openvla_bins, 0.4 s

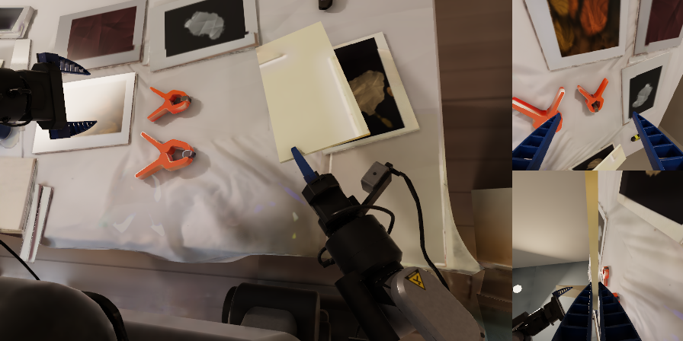R 70 -26 606, -41 -75 52, 35 40 85, 7. L -349 -151 707, 40 -17 90, -7 -99 -15, 94. Camera 699, -26 -24 -93

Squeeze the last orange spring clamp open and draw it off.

57 167 189 123 123 109 0 128 128 128 128 128 128 237
